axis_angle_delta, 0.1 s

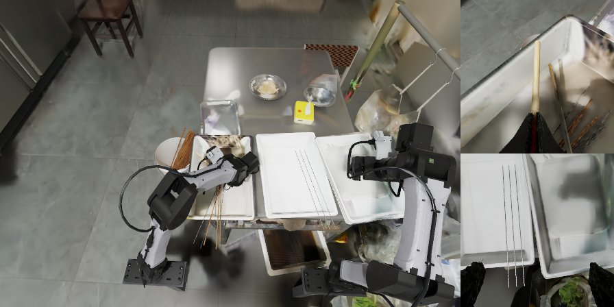R 276 -357 305, 45 0 -89, 0 -100 0, 94. L 386 141 100, 57 57 -60, 69 -72 -2, 6. Camera -105 41 951, 55 3 -84, 5 -100 0

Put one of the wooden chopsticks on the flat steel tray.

right position: 0.0 0.0 0.0
left position: 2.8 0.1 0.0; rotation: -0.11 -0.17 -0.98 3.7; gripper: 0.0
